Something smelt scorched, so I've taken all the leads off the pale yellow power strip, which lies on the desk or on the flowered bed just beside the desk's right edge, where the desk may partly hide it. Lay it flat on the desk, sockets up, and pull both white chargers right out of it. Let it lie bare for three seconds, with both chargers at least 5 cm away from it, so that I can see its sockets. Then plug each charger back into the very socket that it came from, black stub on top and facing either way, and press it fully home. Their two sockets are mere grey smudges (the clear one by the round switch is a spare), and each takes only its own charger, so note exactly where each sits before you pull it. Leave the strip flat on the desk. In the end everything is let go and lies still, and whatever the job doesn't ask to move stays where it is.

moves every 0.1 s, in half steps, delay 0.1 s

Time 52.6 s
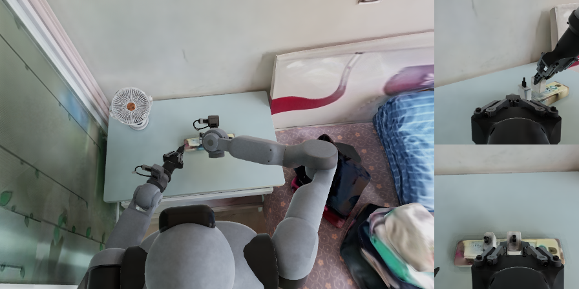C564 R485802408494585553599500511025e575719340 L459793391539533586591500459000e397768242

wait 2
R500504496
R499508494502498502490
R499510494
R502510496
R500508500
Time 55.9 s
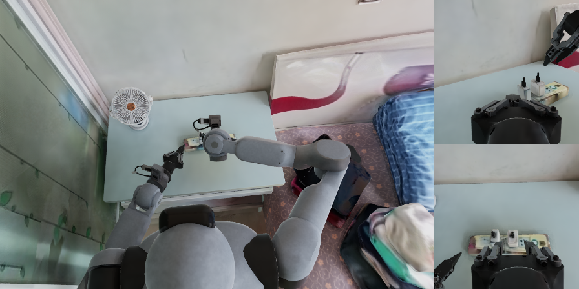C564 R487780398492583555599501512042e581713338 L459793391539533586591500459000e397768242

R501466490
R500486498
hold
hold
hold
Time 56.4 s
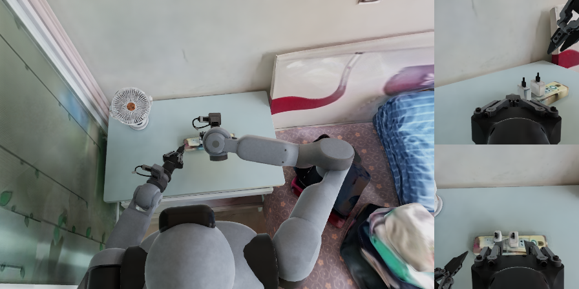C564 R486776396492583555599502512042e582711338 L459793391539533586591500459000e397768242

hold
hold
hold
hold
hold
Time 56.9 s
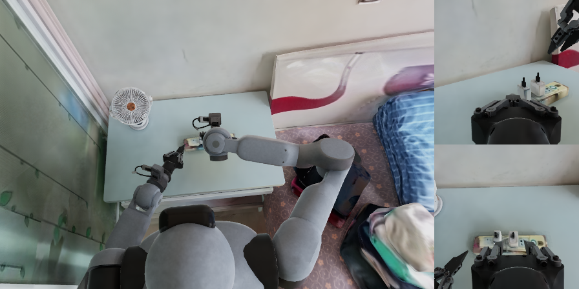C564 R487776396492583555599502512042e582711338 L459793391539533586591500459000e397768242

hold
hold
hold
hold
hold
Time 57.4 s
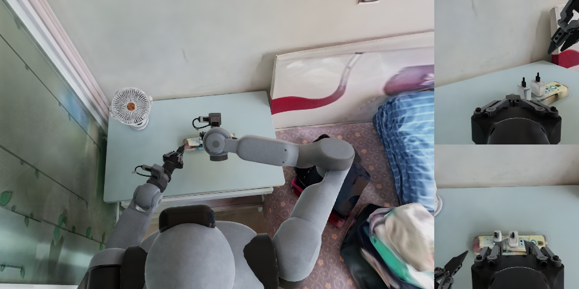C564 R487776396492583555599502512042e582711338 L459793391539533586591500459000e397768242

done
